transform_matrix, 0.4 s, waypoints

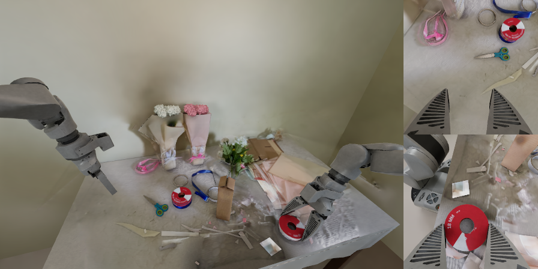R 398 -326 36, -14 40 -90, 94 33 0, 92. L 501 400 164, 12 -12 -99, -69 -72 0, 94. Base. Camera 47 26 667, 85 0 -52, -1 -100 -1
right matrix: -0.297 0.944 -0.142 0.398 0.854 0.330 0.404 -0.326 0.428 -0.001 -0.904 0.036; gripper: 0.092
left matrix: 0.710 -0.693 0.121 0.501 -0.683 -0.720 -0.119 0.400 0.169 0.002 -0.986 0.164; gripper: 0.094
base: 0.000 0.000 0.000

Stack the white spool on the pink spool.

right matrix: -0.152 0.985 -0.076 0.495 0.888 0.170 0.428 -0.234 0.435 -0.002 -0.901 0.093; gripper: 0.085
left matrix: 0.710 -0.694 0.121 0.501 -0.684 -0.720 -0.118 0.400 0.169 0.001 -0.986 0.164; gripper: 0.096
base: 0.000 0.000 -0.001
